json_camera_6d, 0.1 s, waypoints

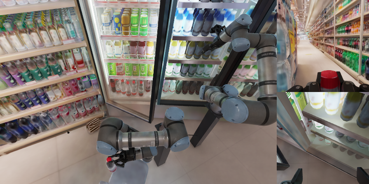R 509 -300 1048, -21 29 93, 91 -29 30, 88. L -190 454 941, -98 13 -18, -22 -71 67, 28. Camera 1166, 0 -69 -72
{"right": {"position": [0.509, -0.300, 1.048], "rotation": [-0.360, -0.911, 0.202, 0.908, -0.293, 0.299], "gripper": 0.088}, "left": {"position": [-0.190, 0.454, 0.941], "rotation": [0.041, -0.692, -0.721, -0.218, -0.710, 0.669], "gripper": 0.028}}

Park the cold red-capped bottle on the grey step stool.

{"right": {"position": [0.509, -0.300, 1.048], "rotation": [-0.360, -0.911, 0.202, 0.908, -0.293, 0.299], "gripper": 0.088}, "left": {"position": [-0.149, 0.559, 0.985], "rotation": [0.037, -0.692, -0.721, -0.224, -0.709, 0.669], "gripper": 0.010}}
